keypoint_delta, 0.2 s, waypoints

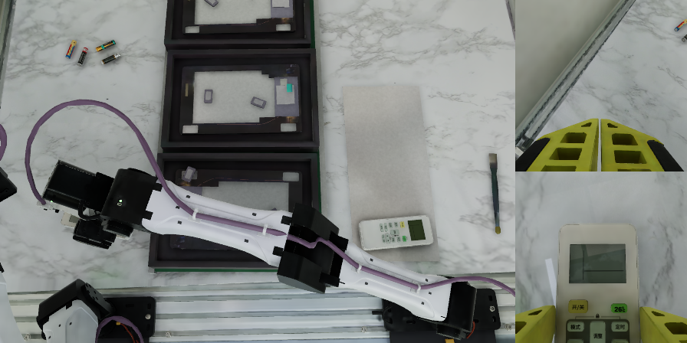R -309 785 166, -52 85 7, 22 5 97, 53. L -452 652 215, -41 65 64, 84 0 54, 0. Camera 856, -2 95 30, 100 3 0

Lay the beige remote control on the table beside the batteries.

R490520503501503528502495506 L500500500500500500500500500
